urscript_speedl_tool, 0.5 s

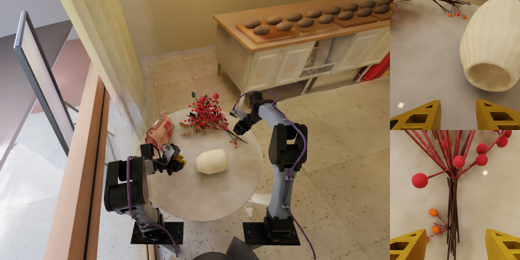R 213 727 603, -37 89 26, 62 3 79, 47. L -84 746 422, 84 38 40, 49 -19 -85, 25. Camera 820, -2 77 63, 100 3 0

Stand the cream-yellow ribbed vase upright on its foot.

speedl(in_tool([-0.004, 0.004, 0.001, 0.00, -0.01, 0.00]), a=5) # right
rq_move(127) # right
speedl(in_tool([0.001, -0.003, 0.000, 0.01, -0.01, 0.00]), a=5) # left
rq_move(185) # left
